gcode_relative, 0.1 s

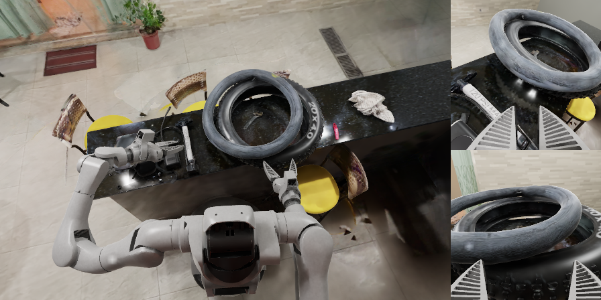R 349 -251 147, 92 2 -39, 2 -100 0, 119. L 441 203 190, 44 -68 -59, -65 -69 31, 31. Camera -130 14 1231, 46 -2 -89, -6 -100 -1

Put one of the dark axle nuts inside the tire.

T2 G91 G1 X-7.5 Y12.8 Z-3.9 A0.5 B-0.1 C0.4 S32.7
